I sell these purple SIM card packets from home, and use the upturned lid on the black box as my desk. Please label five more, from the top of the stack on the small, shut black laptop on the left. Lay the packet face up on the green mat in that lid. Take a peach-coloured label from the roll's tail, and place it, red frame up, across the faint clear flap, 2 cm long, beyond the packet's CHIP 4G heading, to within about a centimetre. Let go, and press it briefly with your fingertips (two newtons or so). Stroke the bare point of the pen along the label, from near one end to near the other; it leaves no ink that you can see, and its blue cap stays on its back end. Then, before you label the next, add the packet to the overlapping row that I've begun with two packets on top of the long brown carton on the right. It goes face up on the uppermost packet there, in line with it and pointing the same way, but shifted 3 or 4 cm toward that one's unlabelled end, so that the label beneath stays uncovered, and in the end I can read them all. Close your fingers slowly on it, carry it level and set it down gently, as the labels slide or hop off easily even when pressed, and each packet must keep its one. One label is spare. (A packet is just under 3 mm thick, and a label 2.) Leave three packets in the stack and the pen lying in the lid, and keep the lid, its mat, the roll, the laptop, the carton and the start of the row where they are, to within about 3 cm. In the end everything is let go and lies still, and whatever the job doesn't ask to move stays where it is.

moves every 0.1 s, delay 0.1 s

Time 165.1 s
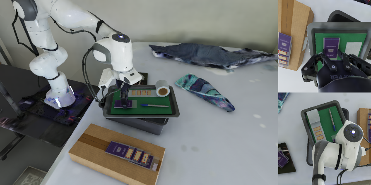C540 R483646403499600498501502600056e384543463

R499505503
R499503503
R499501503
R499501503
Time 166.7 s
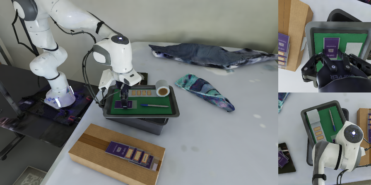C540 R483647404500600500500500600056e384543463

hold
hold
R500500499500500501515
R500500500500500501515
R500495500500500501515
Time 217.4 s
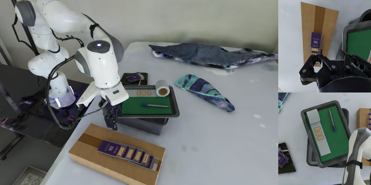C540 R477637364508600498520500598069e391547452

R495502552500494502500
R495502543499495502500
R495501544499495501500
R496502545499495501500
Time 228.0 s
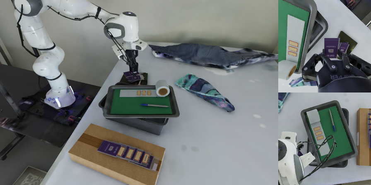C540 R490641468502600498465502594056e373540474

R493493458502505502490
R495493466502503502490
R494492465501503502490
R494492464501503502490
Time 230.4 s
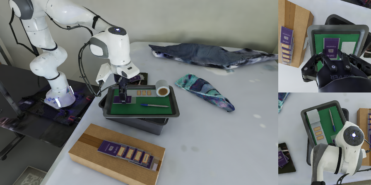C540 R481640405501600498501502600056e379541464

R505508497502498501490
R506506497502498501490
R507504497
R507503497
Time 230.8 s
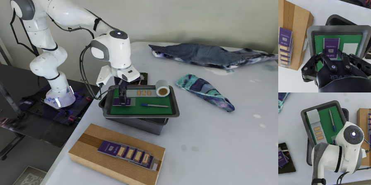C540 R481643404499600498501502600056e381542464

R507502497
R508501497502498499490
R508500497501498499490
R508500497501498498490
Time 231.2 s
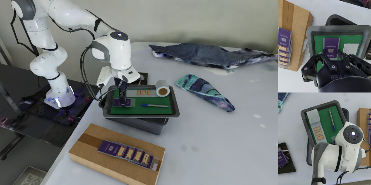C540 R481644404498600499501501600056e382542463

R508500497501498498490
R507501497502498499490
R506501498
R505501499
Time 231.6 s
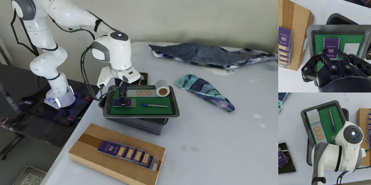C540 R481645404499600498501502600056e382542463

R505500500
R505502500
R504503500
R502505500
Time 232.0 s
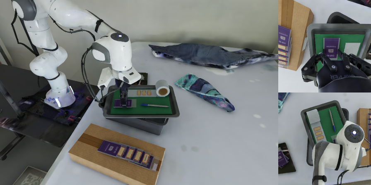C540 R482645404499600499500501600056e383542463

R502506500
R502506501
R502505501
R501504501
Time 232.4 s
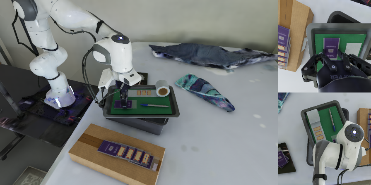C540 R482647403499600500500500600056e384543463

R501502501
hold
hold
hold
R500500500500500499515
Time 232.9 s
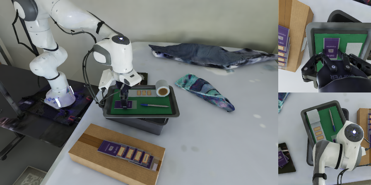C540 R482647403499600500500500600056e385543462

R500499500500500499515
R499495500500500500515
R499491501500500500507
R499483501
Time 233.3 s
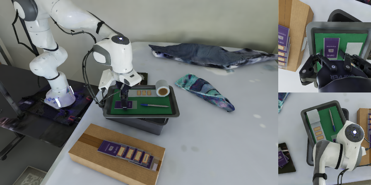C540 R483647403500600500500500600071e385543462

R498475501
R503474510
R506476520
R513481532
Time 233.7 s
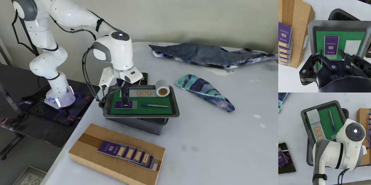C540 R485643403502600499499501600071e384543463

R518485539
R517489537
R518491538501502502482
R520494537500502502482
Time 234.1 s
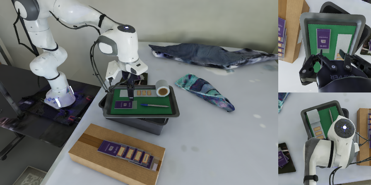C540 R491639413502600499497501600069e384542464

R517496532500503503485
R518497531500503503494
R517498528500503503500
R512498521500503503500
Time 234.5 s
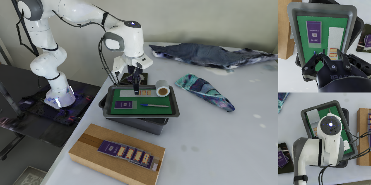C540 R498639423503600500497501600052e386543466

R506503513500503503500
R501507506500503504500
R498509502500503503500
R498509501500503503500
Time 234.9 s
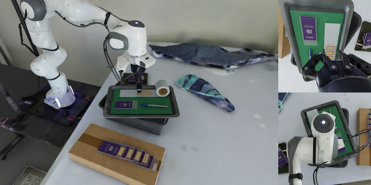C540 R500640427502600500497500600052e388543466

R499507501500503502500
R499505501500503502500
R500504501500503501500
R500502501500503501500
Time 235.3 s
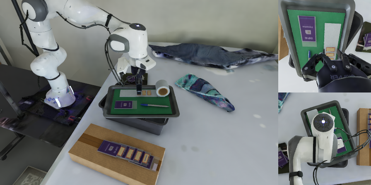C540 R500643427501600500497500600052e389544466

R500501500499503500500
R500501500499503500500
R500501500499503500500
R499501500499503501500
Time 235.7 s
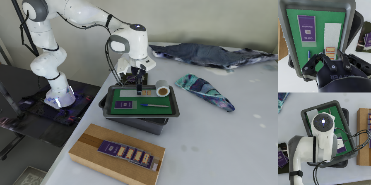C540 R500643427501600500497500600052e390544466

R499502500499503501500
hold
hold
R499501500
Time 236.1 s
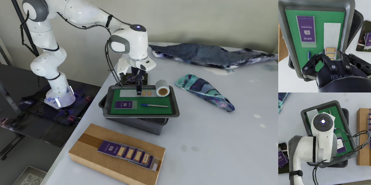C540 R500644427500600500499500600052e390544466

R499503499
R499505499
R499506498
R499507498
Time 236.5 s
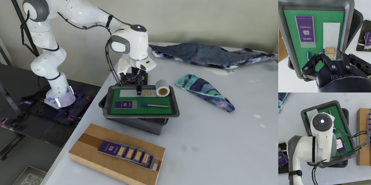C540 R500644427500600500500500600052e390544466

R498507498
R498506498
R498505499
R498503499
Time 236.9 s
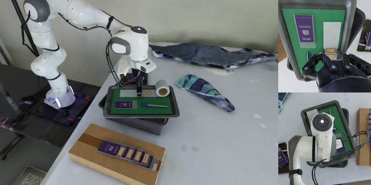C540 R500646427500600500500500600052e391544466

R498502499
R498501499
R498501499
R498500499
R498500499
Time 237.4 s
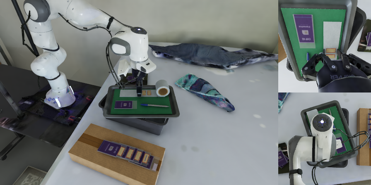C540 R500647427500600500500500600052e391545466

R498499499
R498499499
R498499500
hold
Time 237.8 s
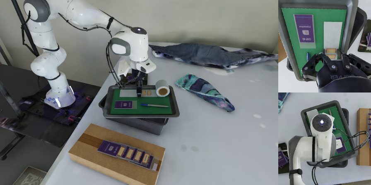C540 R500647427500600500500500600052e391545466

hold
hold
hold
hold
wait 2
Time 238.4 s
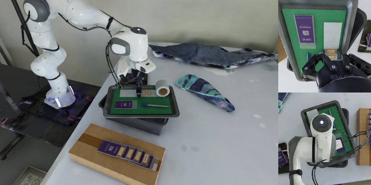C540 R500647427500600499499501600052e391544466

hold
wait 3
R501500500500500500468
R501500500500500500468
R501500500500500500470
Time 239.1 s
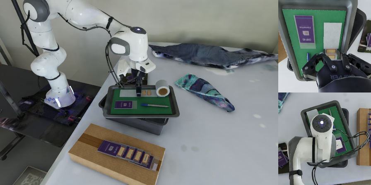C540 R500646427500600499499501600045e391544466

R500500500500500500480
R500501500500500500482
R500500500500500500482
R500496500500500500482
R500491500
R500483500
R500476500
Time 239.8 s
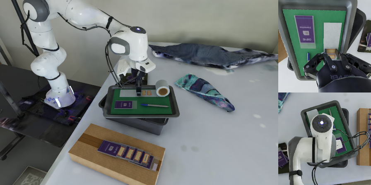C540 R500646427500600499499501600039e390544466

R497475487
R492477476
R488483462
R486488454
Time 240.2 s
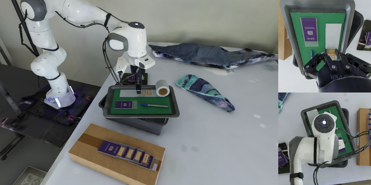C540 R499640423502600498501502600039e388543466

R486492453502499502490
R488495455502498502490
R491497461502498503490
R495498470503498503490
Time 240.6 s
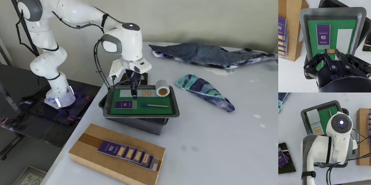C540 R495638411503600498502502600039e387543464

R500504482503497503490
R503510492503497502490
R505512498503497502490
R506512499503498501490
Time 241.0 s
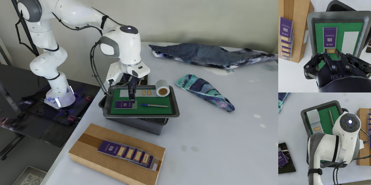C540 R492639404501600497502503600039e388544462

R506510499503498500490
R507508499503498500490
R507506499502498499490
R507505499502498499490
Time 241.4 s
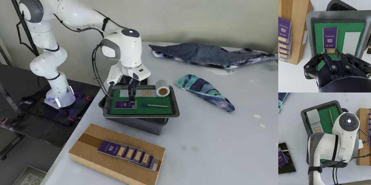C540 R492641404499600498502502600039e390544462

R507504499502498499490
R506504499502498499490
R506504499502498499490
R506504499502498499490
R506504499502498499490
R506504499502498499490
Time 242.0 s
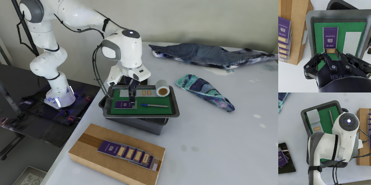C540 R492642404499600498502502600039e390545462

R506504500503498499490
R505503500
R504502499
R504503499
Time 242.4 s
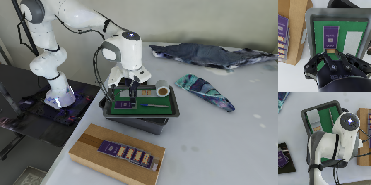C540 R493644404500600499500501600039e391545461

R503503500
R503504501
R503504501
R502504501
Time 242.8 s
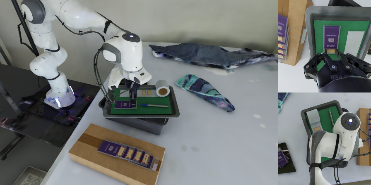C540 R493645403500600500500500600039e392546461

R502503501
R501501501
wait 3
R501500502
hold
hold
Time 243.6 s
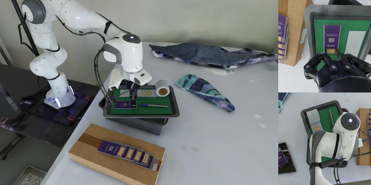C540 R494646403500600500500500600039e393546461

hold
hold
R500500501500500500514
R500499500500500500514
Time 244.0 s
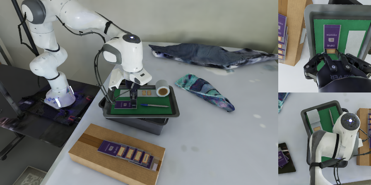C540 R494646403500600500500500600039e393546461

R500494499500500500514
R500490498500500500506
R500487497
R499486498
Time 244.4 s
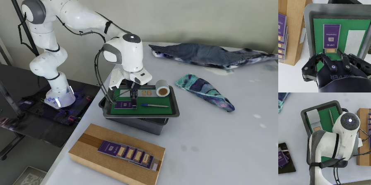C540 R494645403501600500500500600053e393546461

R497488499
R495490501
R494492501500500502464
R494493502501500502464
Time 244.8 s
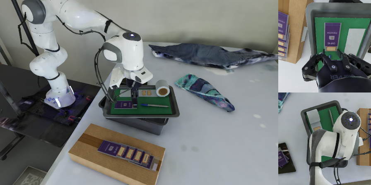C540 R496644403502600499500501600052e393546461

R493494502501500502467
R493494502501500502477
R494495501500500502487
R495496500
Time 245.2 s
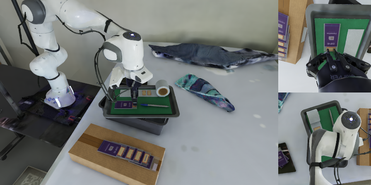C540 R495643403501600500500500600018e392546461

R497501500
R497505499
R498507499
R498509499
R498511499
R498513499
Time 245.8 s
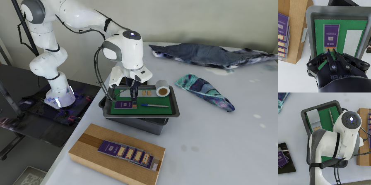C540 R494643403501600500500500600016e392546461

R498511499
R499510498
R499508498
R500507498
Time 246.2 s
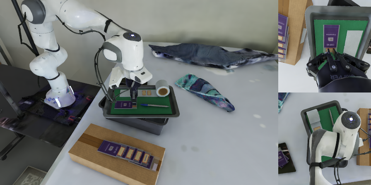C540 R494644404500600501500499600016e392546461

R500507498
R500507498
R500506498
R501505497
R501503498
R501502498
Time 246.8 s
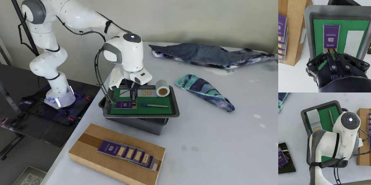C540 R494645404500600501500499600016e393546461

R500502498
R499502499
R499502499
R499502499
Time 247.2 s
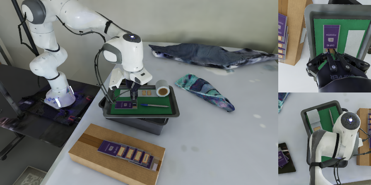C540 R494645403500600500500500600016e393546461

R499496499
R500490500
R500482500
R500475500
R513472500500501500500
R525472500501502501500
R537477500501504502500
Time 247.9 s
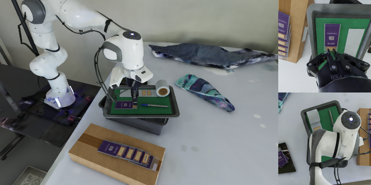C540 R496642402502600499499501600016e393546461

R547484500501505502500
R553490500502506503500
R556494499503506503518
R558496499503506503518
